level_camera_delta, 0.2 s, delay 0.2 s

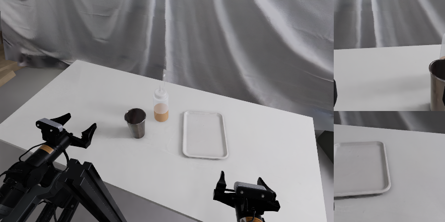R 214 563 237, 17 33 93, 98 1 -18, 99. L -302 541 432, 35 14 93, 93 8 -36, 99. Camera 748, 0 75 67, 100 0 0

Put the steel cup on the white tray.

R458490541496478503500
